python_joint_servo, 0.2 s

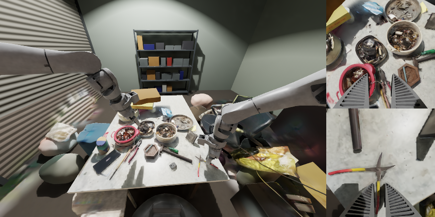R joints 63 -49 -148 -115 83 -48 4, 392 -273 20, 0 0 -100, 88 -47 0, 23. L joints -77 64 126 -118 -116 60 22, 525 212 252, 36 -12 -93, -62 -77 -14, 54. Base. Camera 47 26 665, 84 0 -54, 0 -100 0
right.servo_j([1.099, -0.855, -2.586, -1.999, 1.444, -0.830, 0.064])
right.gripper.move(0.023)
left.servo_j([-1.350, 1.110, 2.196, -2.062, -2.020, 1.047, 0.379])
left.gripper.move(0.054)
base.move(0.000, 0.000, 0.000)

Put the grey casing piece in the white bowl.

right.servo_j([1.095, -0.853, -2.586, -1.996, 1.445, -0.830, 0.064])
right.gripper.move(0.024)
left.gripper.move(0.055)
